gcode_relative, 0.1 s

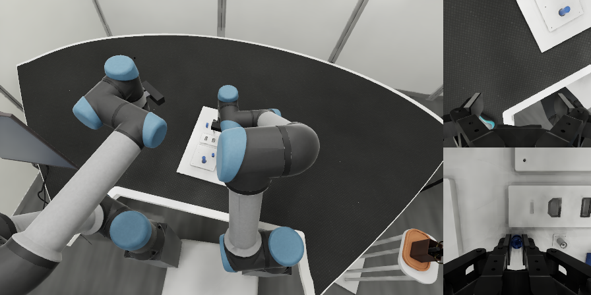R 503 -19 31, 0 0 -100, 19 98 0, 12. L 326 259 295, -3 2 -100, -64 -77 0, 85. Camera -124 -36 1061, 47 2 -88, 9 -100 2

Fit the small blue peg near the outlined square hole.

T1 G91 G1 X0.2 Y0.5 Z4.6 A0.3 B0.0 C0.0 S0.1
